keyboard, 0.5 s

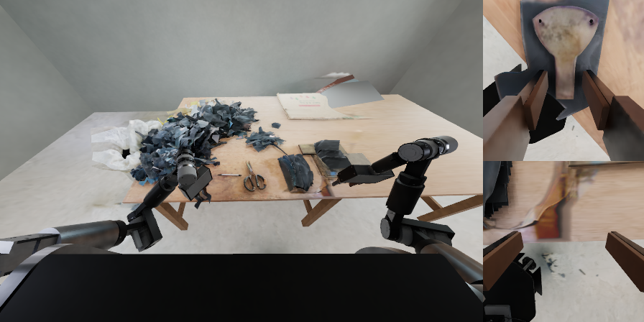R 479 554 344, -1 97 24, 100 2 -1, 74. L -202 639 332, 0 100 0, 57 0 82, 30. Base. Camera 656, 0 75 66, 100 0 0

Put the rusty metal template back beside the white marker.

L> a1 r14 x1
